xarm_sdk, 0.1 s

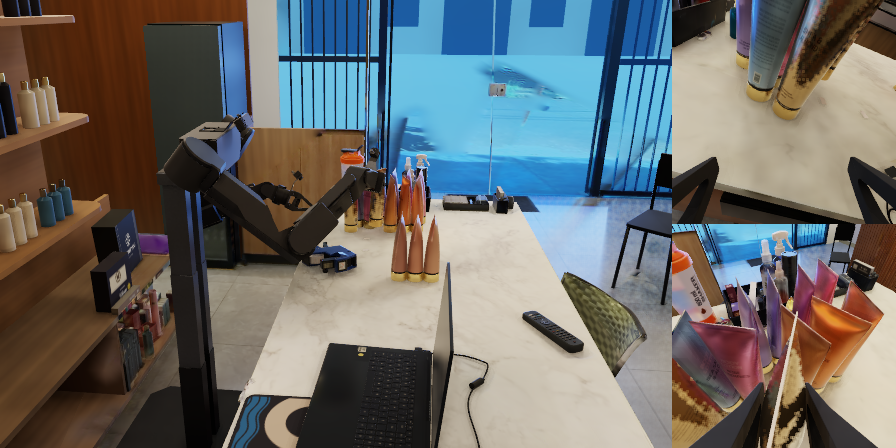R 504 200 188, 35 85 -40, 92 -40 -4, 31. L 264 249 78, 93 3 -37, 15 -94 30, 100. Camera 577 -1761 759, -10 93 -34, 99 11 0
right.set_servo_cartesian([503.6, 200.4, 187.9, -174.9, -66.4, 62.1])
right.set_gripper_position(265)
left.set_servo_cartesian([264.4, 248.8, 78.4, 141.0, -61.3, 44.4])
left.set_gripper_position(846)

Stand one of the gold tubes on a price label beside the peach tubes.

right.set_servo_cartesian([495.8, 168.5, 218.3, -180.7, -67.9, 67.6])
right.set_gripper_position(0)
left.set_servo_cartesian([264.5, 248.7, 78.4, 141.0, -61.3, 44.4])
